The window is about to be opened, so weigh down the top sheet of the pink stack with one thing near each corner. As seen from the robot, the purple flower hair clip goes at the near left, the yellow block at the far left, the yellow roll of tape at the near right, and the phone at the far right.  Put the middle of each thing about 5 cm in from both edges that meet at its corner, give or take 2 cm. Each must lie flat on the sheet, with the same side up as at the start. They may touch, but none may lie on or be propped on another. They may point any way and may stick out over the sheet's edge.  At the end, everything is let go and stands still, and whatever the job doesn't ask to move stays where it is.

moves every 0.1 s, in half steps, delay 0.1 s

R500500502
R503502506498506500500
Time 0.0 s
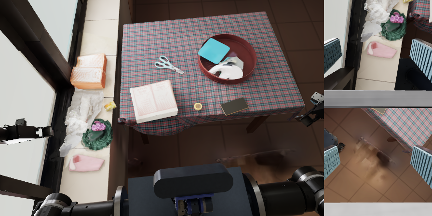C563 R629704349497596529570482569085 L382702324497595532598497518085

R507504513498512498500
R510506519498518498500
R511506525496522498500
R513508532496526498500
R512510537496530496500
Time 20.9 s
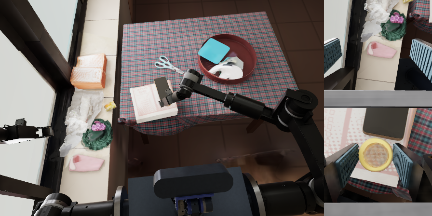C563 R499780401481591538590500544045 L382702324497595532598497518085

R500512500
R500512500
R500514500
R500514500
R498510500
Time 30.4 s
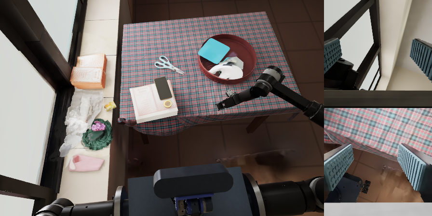C563 R569764388485594531590500543059 L439658226461420546590457502085

L493520451564524487500
L492528447568526489500
L492538443571530491500
L492548443575532496500
L490556447579534498500
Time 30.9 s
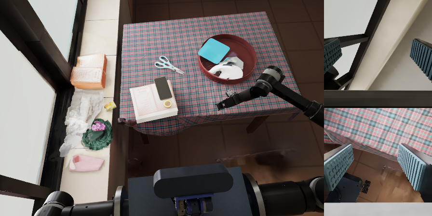C563 R569764388485594531590500543059 L437667212459409500579464450085

L489568449582536503500
L489580455584536509500
L488588463583536513500
L487598470585534517500
L486606482588532521500
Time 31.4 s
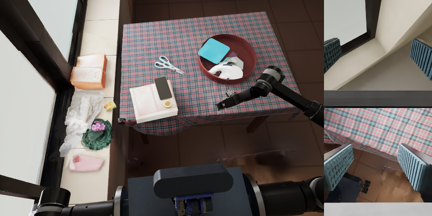C563 R569764388485594531590500543059 L433689201457427448553526419085

L484612496588532525500
L485616510587528529500
L483614524587524531500
L482616538589520534500
L483610550585516533500
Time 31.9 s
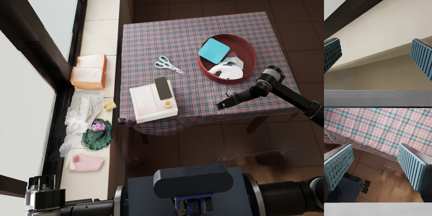C563 R569764388485594531590500543059 L429719205453473416517591461085

L481604564585512535500
L480596576583508535500
L479588586581504535500
L480574590575500532500
L482562597573498530500
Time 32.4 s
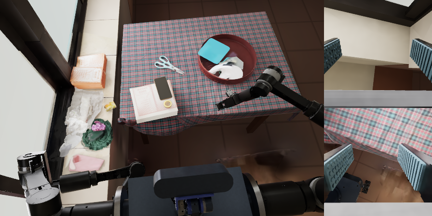C563 R569764388485594531590500543059 L424743226448522417483592535085

L484552599570496527500
L484540597566494525500
L484530593560492522500
L487522587554492520500
L488514579548492517500
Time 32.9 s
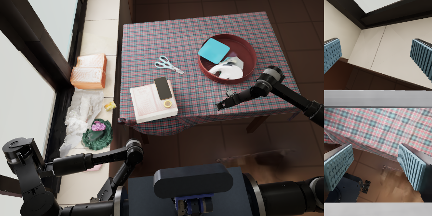C563 R569764388485594531590500543059 L420753250444553437461550577085

L489508569541494512500
L492504561535494510500
L493502548529494509500
L495500532519496506500
L496498520510498503500
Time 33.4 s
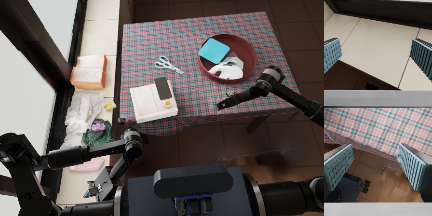C563 R569764388485594531590500543059 L417754264441565452453522586085

L499500508
hold
hold
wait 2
L500502502502502500500
L501510510502504496500
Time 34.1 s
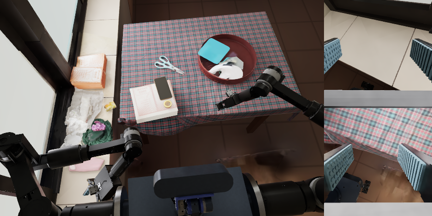C563 R569764388485594531590500543059 L417754266441565453453519586085

L504522523503508492500
L504532535505512490500
L505538545507514489500
L506542555509518487500
L505546569509522487500
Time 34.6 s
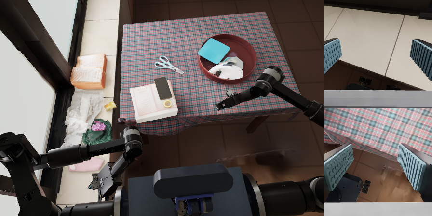C563 R569764388485594531590500543059 L419763276442573464467520592085

L504548581511526487500
L502548591513530487500
L500542599513534489500
L499536608513536493500
L498530614513538495500
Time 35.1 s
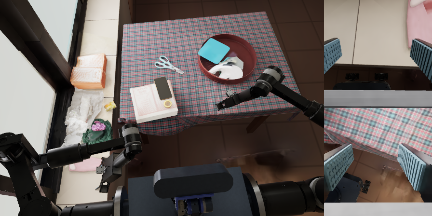C563 R569764388485594531590500543059 L419774301443582489498512599085

L495520620514540497500
L493510622516540502500
L493502620514540505500
L494494616513538509500
L492486610511538511500
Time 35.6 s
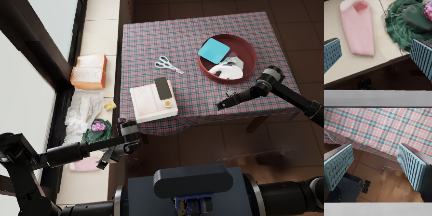C563 R569764388485594531590500543059 L417777333443580521536501593085

L493480604511536513500
L494474594510532515500
L495472584510528515500
L497474568509524513500
L499478552505518511500
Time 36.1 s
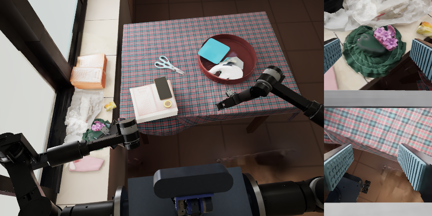C563 R569764388485594531590500543059 L416770357443569544562501579085

L498484538503512508500
L498490522503508506500
L501496508
hold
hold
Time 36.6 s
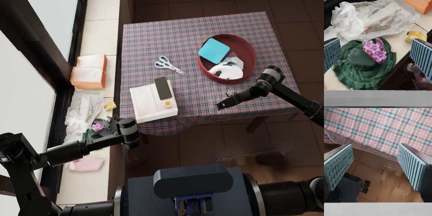C563 R569764388485594531590500543059 L415768362442566549566503575085

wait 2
L503506512
L507524545500504496500
L510544581501510494500
L507558609502514496500
L505566623504518498500
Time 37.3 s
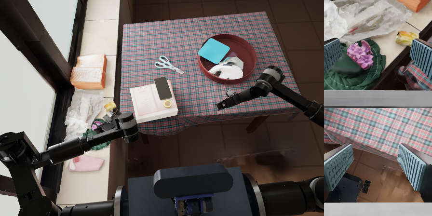C563 R569764388485594531590500543059 L417776379448567553571500570085

L495566620504518500500
L489558605504516502500
L489544581502514502500
L491528549502510502500
L498510518
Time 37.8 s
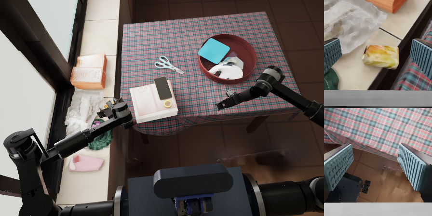C563 R569764388485594531590500543059 L414790403455564562581500559085

hold
hold
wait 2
L499506508
L498512516
L499518514500502500500
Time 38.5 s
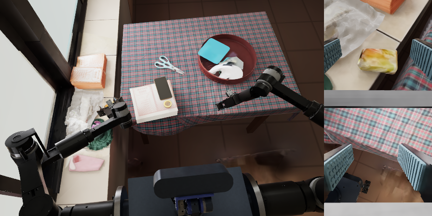C563 R569764388485594531590500543059 L414791405455564562581500559085

L501522508
L502524502
L502524500
L500526500
L500526498
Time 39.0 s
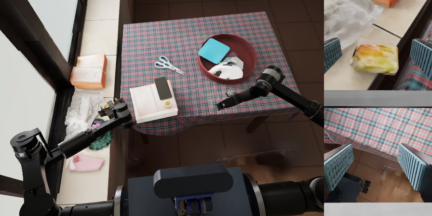C563 R569764388485594531590500543059 L414797406455564563582500558085

L500518498
L500512500
L500504502500500500495
L500502500500500500495
L500500500500500500491
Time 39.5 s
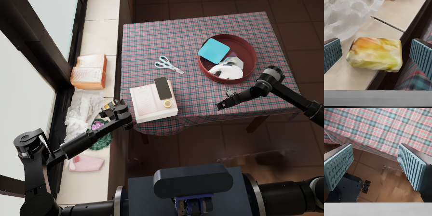C563 R569764388485594531590500543059 L414800406455564563582500558081

L502500500500500500491
L502500500500500500491
L500500500500500500491
L500500500500500500491
L500500500500500500491
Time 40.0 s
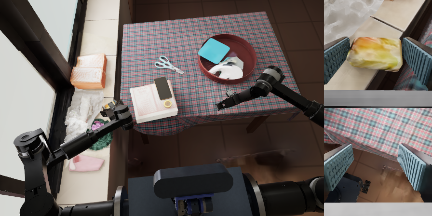C563 R569764388485594531590500543059 L414800406455564563582500558066

L500500500500500500491
L500500500500500500495
L500500500500500500495
L500488500500500500495
L500476500500500500506
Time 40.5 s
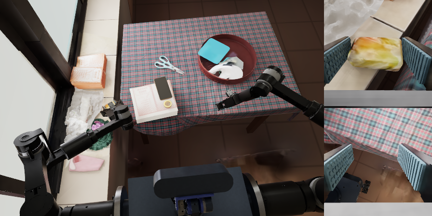C563 R569764388485594531590500543059 L415800406456564563582500557065

L502472500
L498472500
L500472500
L498472500
L498472500
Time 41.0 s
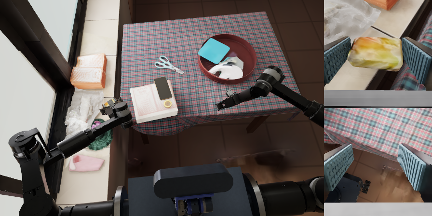C563 R569764388485594531590500543059 L415792406456564563582500557065

L498482500
L500482500
L500476500
L500472502
L498472502
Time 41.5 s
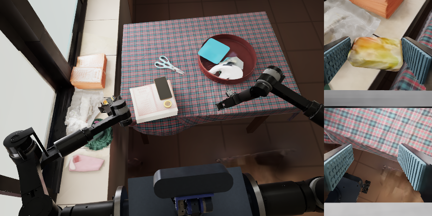C563 R569764388485594531590500543059 L415786406456564563582500557065

L498470500
L498472500
L500472500
L500482500
L500494502
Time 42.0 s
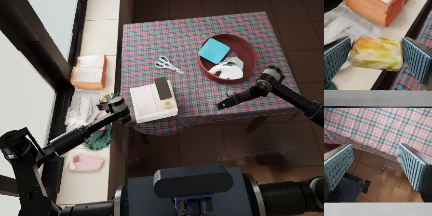C563 R569764388485594531590500543059 L415779406456564563582500557065

hold
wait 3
L523500510500506500500
L587498537502520500500
L656496561504534500500
L698490563506542503500
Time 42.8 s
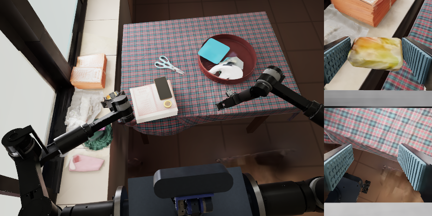C563 R569764388485594531590500543059 L431779414464563569589500546065

L684488548506538503500
L632490526504526500500
L555494508502510500500
L510498501
hold
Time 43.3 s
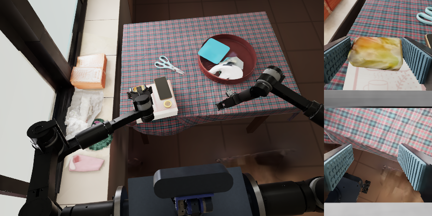C563 R569764388485594531590500543059 L459777420478560577596500528065

hold
hold
L500510500498500498500
L502518498494500497500
L502520498494500499500
L500520500494500497500
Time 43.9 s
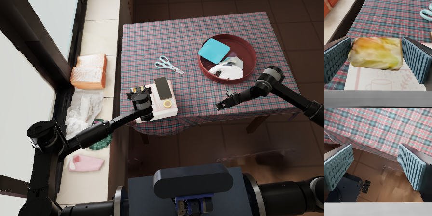C563 R569764388485594531590500543059 L458779420478563575596501528065

L502518500
L500518500
L498516500
L502510500
L502506500500500500514
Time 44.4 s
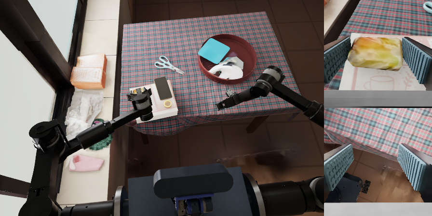C563 R569764388485594531590500543059 L458784420479564574596500528065

L500502500500500500514
L500500500500500500512
L500500500500500500505
hold
hold
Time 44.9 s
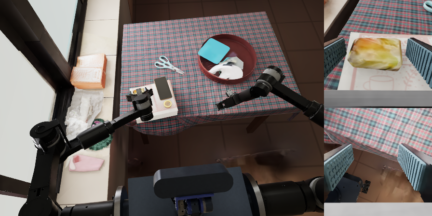C563 R569764388485594531590500543059 L458784420479564574596500528077

hold
L502488500502500500508
L500476500506500503508
L500472500506500503507
L498472500506500503500
L498470502508500503500
L500470500508500501500
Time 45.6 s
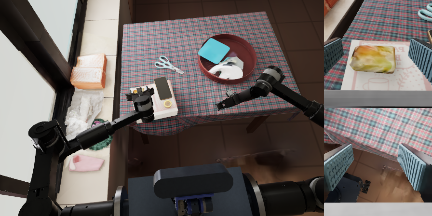C563 R569764388485594531590500543059 L459777420478560577596500527082

L500484500
L498484500504500502500
L498476500506500503500
L500472502506500501500
L498472502506500501500
